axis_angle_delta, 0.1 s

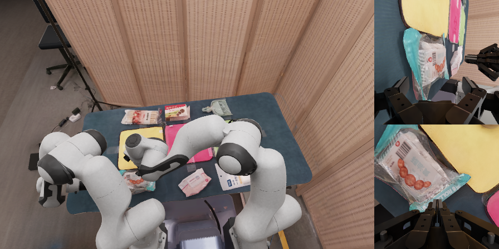R 308 251 112, 0 -1 -100, 80 -59 1, 1. L 274 451 71, 14 -91 -38, 6 -38 92, 85. Camera -138 47 1182, 57 -2 -82, -5 -100 -1

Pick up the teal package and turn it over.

right position: 0.0 -0.2 -2.5; rotation: 0.72 0.22 0.66 0.2; gripper: 0.0
left position: 0.0 -0.2 -0.8; rotation: 1.00 0.07 -0.01 0.5; gripper: 5.6
